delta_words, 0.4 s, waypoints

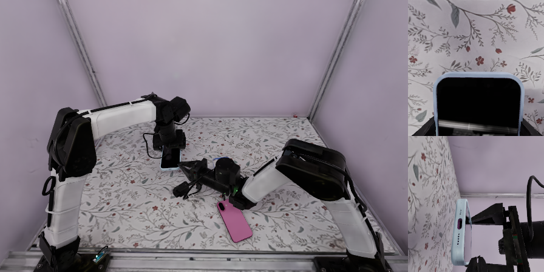R -89 528 466, -86 1 52, -2 -100 -1, 0. L -139 540 562, -3 96 28, 100 1 7, 75. Camera 651, -1 65 76, 100 2 0

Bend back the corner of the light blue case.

R right 0 open 54 L down 1 near 1 tipaway 0 close 41
